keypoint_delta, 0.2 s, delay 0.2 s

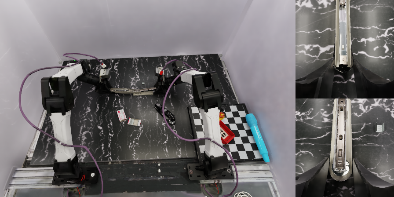R 22 813 590, -92 38 -4, -4 2 100, 36. L -234 788 579, 84 54 1, 4 -5 -100, 30. Camera 835, -2 84 55, 100 2 0

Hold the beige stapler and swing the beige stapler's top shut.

R500501499500502536503501464 L546421500509485510509482500
